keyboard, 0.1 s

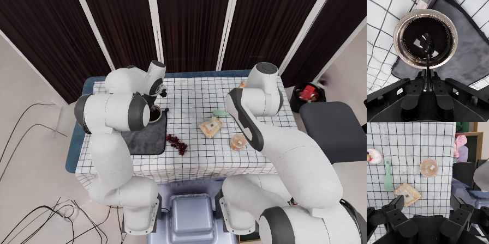R 265 828 471, -1 100 -1, 3 -1 -100, 85. L -233 1025 634, -33 91 -27, 62 -1 -79, 8. Camera 1128, -1 88 48, 100 1 0

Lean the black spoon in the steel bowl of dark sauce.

L> f5 x8
